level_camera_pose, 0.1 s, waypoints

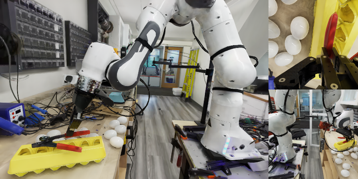R -225 271 453, -32 94 -13, 41 2 -91, 12. Camera 383, 1 21 98, 100 -5 0
R444568363468594487541502409012

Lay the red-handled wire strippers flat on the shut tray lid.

R440570366472594481554500416002
